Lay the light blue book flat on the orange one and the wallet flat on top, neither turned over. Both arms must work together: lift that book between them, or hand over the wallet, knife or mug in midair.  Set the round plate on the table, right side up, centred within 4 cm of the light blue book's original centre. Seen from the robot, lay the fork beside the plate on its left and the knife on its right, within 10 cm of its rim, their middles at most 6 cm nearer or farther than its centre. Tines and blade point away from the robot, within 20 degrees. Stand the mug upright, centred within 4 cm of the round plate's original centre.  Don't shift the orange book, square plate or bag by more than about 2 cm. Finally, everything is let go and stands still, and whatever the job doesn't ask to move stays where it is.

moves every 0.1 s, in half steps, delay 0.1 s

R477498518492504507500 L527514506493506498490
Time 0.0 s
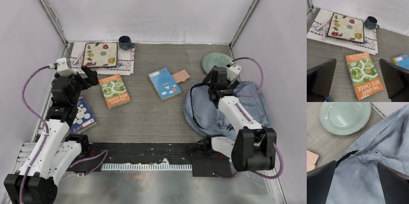C562 R588682377551547572577512438087 L424659371498517599596472506088

R453496535485510511500 L554526509484512495490
R433490550479514518500 L577538514477516493482
R431488551477522518500 L582538517476516491489
R441492539475528519500 L578520518480514490482
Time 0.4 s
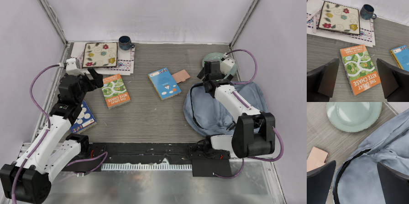C562 R579681385547556569577512437087 L432667372506528596596473502072

R445498531470530519500 L577504520485512488489
R445504525468530517500 L579494522487512486482
R444504521468528517500 L584498524487512486489
R446510516467526515500 L584504524483512487483
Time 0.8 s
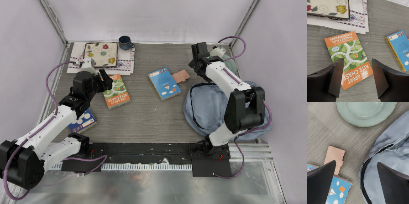C562 R568678396546568557569513429087 L444675374516541590595470497052

R447516512467524515500 L586506523482512485490
R448524507467522515500 L587504525482514485483
R449532505467520515500 L591504524482514485489
R453542499469518515500 L594506523482516483482
